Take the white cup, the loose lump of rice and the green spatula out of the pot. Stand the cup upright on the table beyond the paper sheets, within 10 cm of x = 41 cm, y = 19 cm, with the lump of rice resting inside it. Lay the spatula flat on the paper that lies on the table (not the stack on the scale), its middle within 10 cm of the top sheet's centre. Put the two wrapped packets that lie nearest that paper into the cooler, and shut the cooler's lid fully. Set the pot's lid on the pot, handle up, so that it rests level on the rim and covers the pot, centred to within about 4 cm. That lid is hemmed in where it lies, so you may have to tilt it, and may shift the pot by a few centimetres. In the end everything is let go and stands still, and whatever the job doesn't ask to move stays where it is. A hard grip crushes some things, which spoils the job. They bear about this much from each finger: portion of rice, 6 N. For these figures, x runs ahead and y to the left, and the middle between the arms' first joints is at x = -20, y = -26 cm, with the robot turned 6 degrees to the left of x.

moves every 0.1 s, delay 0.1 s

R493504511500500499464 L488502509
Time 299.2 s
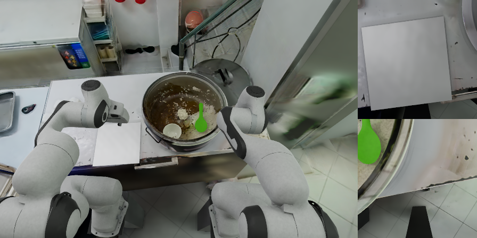C559 R575727373499600500600501492078e568640260 L423728377500600498600500495079e416640265

R486509522500499497464 L477504518
R482511528500499496479 L471506523
R483511527500500496500 L474505523
R486508525501500497510 L474504522
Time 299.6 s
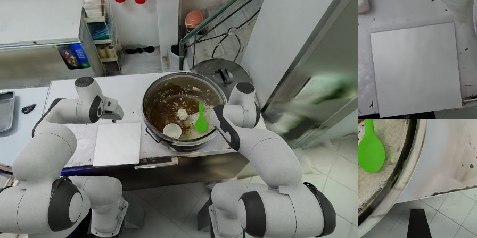C559 R569731381502600500600498493037e568637269 L414729384500600498600500495079e417638272

R485509525500499497500 L473504521
R485510526500499496500 L473505521
R484510527500500496500 L474504522
R484509525500500496500 L474504521501500500500
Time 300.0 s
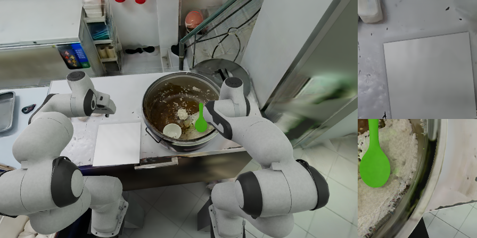C559 R563734391507600500600493494042e567634281 L404731392500600498600500495079e416635282

R485511525500499497500 L473505521
R485512526501499497500 L474505521
R485512525501500497500 L474505521
R486514524500500497500 L474505522
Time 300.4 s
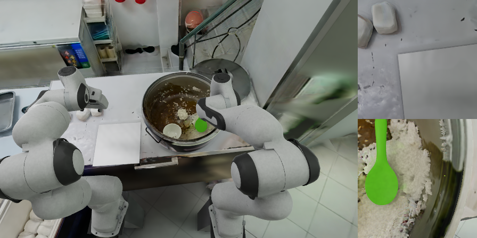C559 R556739401511599501599489495042e566634295 L392733401500600499600500495079e414634293

R486515524 L474505522
R487516523500500498500 L474504521
R487519522 L474505521
R487519521500500498500 L475505521
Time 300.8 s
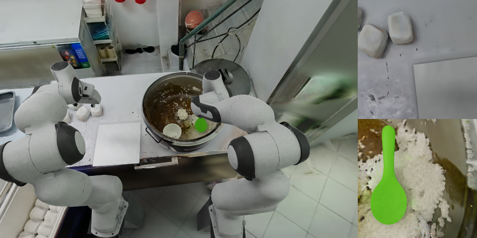C559 R551745410514599501599486495042e566636308 L381735409500600499600500495079e412635305

R488519520 L476504520
R493512513 L486503513
R495509509 L489502510
R495508507 L490502509501500499500
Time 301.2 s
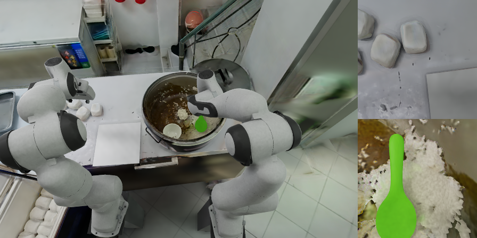C559 R547752416515599500599485495042e566639319 L373736416500600499600500495079e411636314

R494512509 L487502510
R495511509 L490503508
R497507507 L493501507
R497504505 L494501506
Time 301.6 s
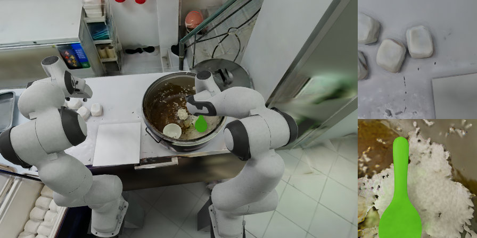C559 R545756420515599500599485495042e566641323 L369737419500600500600500495079e410637318

R497505504 L494501505
R497506505 L494502505
R497506505 L494502505
R498505504 L495502504
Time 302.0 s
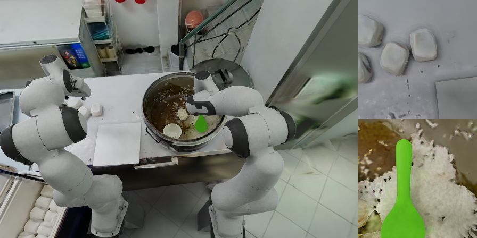C559 R544758421515599500599485495042e565642325 L366737421500600500600500495079e409638320

R499503502 L498500502
hold
hold
hold
